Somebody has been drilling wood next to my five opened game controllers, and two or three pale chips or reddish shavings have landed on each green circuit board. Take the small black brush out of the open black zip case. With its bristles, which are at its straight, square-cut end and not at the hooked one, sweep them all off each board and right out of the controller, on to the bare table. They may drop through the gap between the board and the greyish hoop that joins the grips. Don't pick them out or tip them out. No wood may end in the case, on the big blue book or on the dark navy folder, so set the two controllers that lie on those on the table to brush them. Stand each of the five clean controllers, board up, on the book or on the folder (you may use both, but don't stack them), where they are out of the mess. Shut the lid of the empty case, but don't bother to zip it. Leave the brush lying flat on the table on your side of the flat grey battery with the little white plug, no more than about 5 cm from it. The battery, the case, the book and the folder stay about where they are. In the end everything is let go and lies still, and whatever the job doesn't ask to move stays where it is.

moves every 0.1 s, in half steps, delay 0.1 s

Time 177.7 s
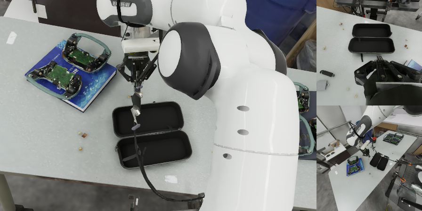C555 R521701394514583446403500475000e543587330

R507504501
R503502503
R499502504
hold
hold
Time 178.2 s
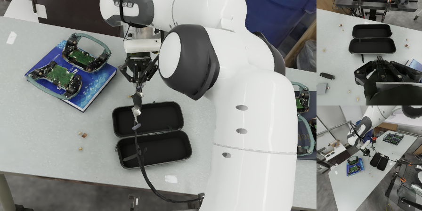C555 R522701394513582445403500477000e544588331

hold
hold
hold
hold
hold
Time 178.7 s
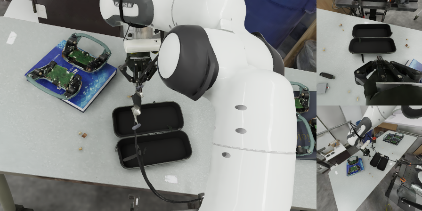C555 R522701394513582445403500477000e544589331

hold
R500518497
R500538497
R500552497
R500550500501498499500
R500540497
R500540494
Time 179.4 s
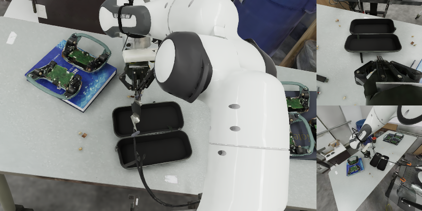C555 R522710394513582445403500476000e543594332

R505534486
R507528479
R506518473
R506514473
R505496480
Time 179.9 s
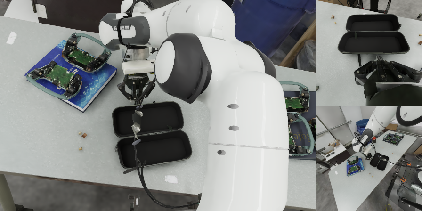C555 R523719389514582445403500476000e544595332

R504478487
R501456493
R501450490
R502450483
R504450479
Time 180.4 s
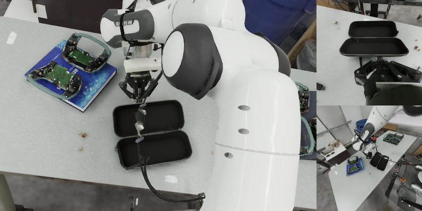C555 R524711386514582445403501476000e545586330

R505450472
R508452466
R509458459
R509464456
R510472449
